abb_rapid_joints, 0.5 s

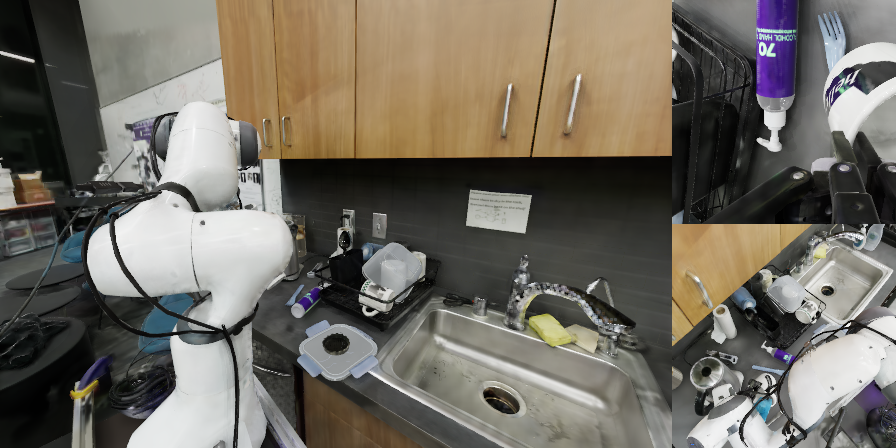R joints 65 46 3 -79 -32 89 54, 345 490 283, 26 -66 -70, -29 64 -71, 7. Camera -97 -399 638, 65 72 -24, 74 -67 -1
MoveAbsJ [65.4,45.9,3.0,-78.8,-31.6,88.6,54.4], vmax, fine, tool0;
g_MoveTo 7.1;

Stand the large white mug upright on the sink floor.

MoveAbsJ [65.5,46.1,2.7,-76.5,-31.6,85.9,51.9], vmax, fine, tool0;
g_MoveTo 0.0;
